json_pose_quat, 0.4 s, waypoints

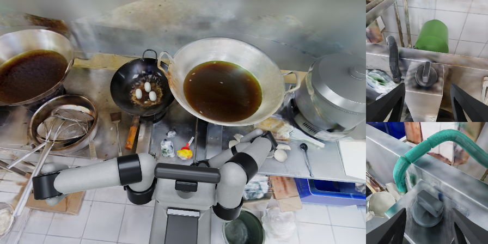R 233 -133 49, 42 -57 -70, -1 77 -63, 51. L 169 268 95, 34 -12 -93, -3 99 -14, 52. Camera -177 2 1185, 51 3 -86, 9 -100 1
{"right": {"position": [0.233, -0.133, 0.049], "rotation": [0.203, -0.077, 0.920, -0.327], "gripper": 0.051}, "left": {"position": [0.169, 0.268, 0.095], "rotation": [0.172, -0.028, 0.983, -0.065], "gripper": 0.052}}

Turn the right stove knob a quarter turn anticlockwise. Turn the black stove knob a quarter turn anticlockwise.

{"right": {"position": [0.221, -0.123, 0.071], "rotation": [0.204, -0.074, 0.933, -0.286], "gripper": 0.052}, "left": {"rotation": [0.170, -0.021, 0.983, -0.064]}}
